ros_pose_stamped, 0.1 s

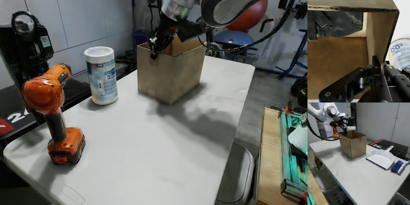R 631 156 196, 42 -6 -91, 15 99 0, 5. Camera 305 753 434, 39 -73 -56, -87 -49 3
pose: {position: {x: 0.6307, y: 0.1561, z: 0.1958}, orientation: {x: 0.073, y: 0.974, z: -0.016, w: 0.215}}
gripper: {position: 0.0045}

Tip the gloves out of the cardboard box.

pose: {position: {x: 0.6259, y: 0.1538, z: 0.2030}, orientation: {x: 0.071, y: 0.973, z: -0.011, w: 0.218}}
gripper: {position: 0.0000}
